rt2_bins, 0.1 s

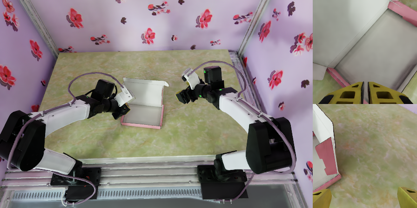R 346 -163 161, 58 56 -59, 72 -69 6, 70. L 292 99 94, 39 -51 -77, -85 -52 -8, 5. Camera -181 -34 848, 54 0 -84, -2 -100 -1

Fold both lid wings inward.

0 132 132 126 123 133 154 51 127 127 118 130 131 123 255
